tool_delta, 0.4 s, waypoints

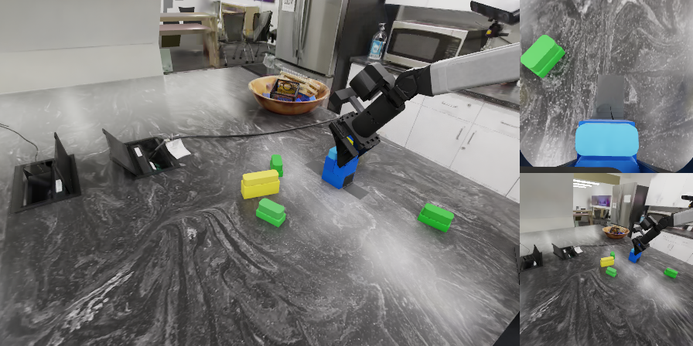R 253 377 609, -34 84 41, 77 0 64, 59. Camera 454, 3 58 82, 100 -5 0

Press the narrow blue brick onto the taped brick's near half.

R500500501500499500515
